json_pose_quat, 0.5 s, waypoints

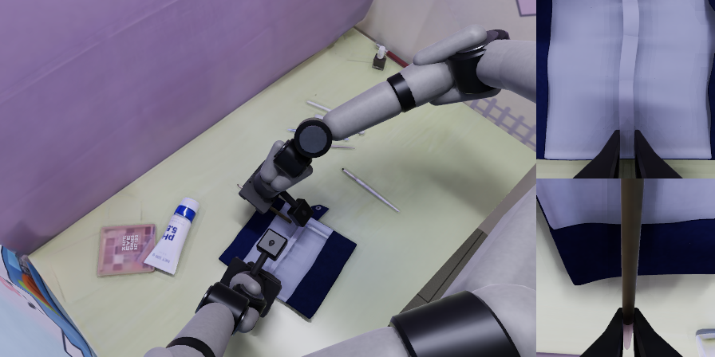R 443 -12 34, 38 5 -92, -15 99 -1, 7. L 301 107 24, 9 -50 -86, -99 -17 0, 10. Camera 103 303 889, 35 -37 -86, -72 -69 0
{"right": {"position": [0.443, -0.012, 0.034], "rotation": [0.194, -0.075, 0.978, 0.011], "gripper": 0.007}, "left": {"position": [0.301, 0.107, 0.024], "rotation": [0.170, 0.738, -0.621, 0.201], "gripper": 0.010}}

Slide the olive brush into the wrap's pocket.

{"right": {"position": [0.441, -0.009, 0.026], "rotation": [0.197, -0.078, 0.977, 0.015], "gripper": 0.000}, "left": {"gripper": 0.000}}
